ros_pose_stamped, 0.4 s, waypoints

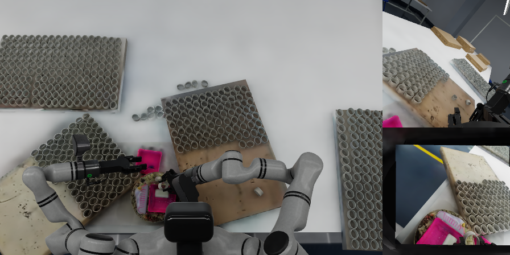R 235 92 192, 0 66 -76, 83 42 36, 27. L 294 171 270, 22 -89 -40, -66 -44 60, 47. Camera -16 -12 1341, 38 1 -93, -1 -100 -1
right_pose: {position: {x: 0.2354, y: 0.0924, z: 0.1917}, orientation: {x: -0.443, y: -0.825, z: -0.308, w: 0.166}}
right_gripper: {position: 0.0267}
left_pose: {position: {x: 0.2939, y: 0.1712, z: 0.2696}, orientation: {x: 0.799, y: -0.250, z: 0.283, w: 0.467}}
left_gripper: {position: 0.0472}

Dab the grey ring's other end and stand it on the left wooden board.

right_pose: {position: {x: 0.2431, y: 0.0735, z: 0.2200}, orientation: {x: -0.374, y: -0.765, z: -0.463, w: 0.248}}
right_gripper: {position: 0.0198}
left_pose: {position: {x: 0.2529, y: 0.1261, z: 0.2830}, orientation: {x: 0.739, y: -0.284, z: 0.220, w: 0.570}}
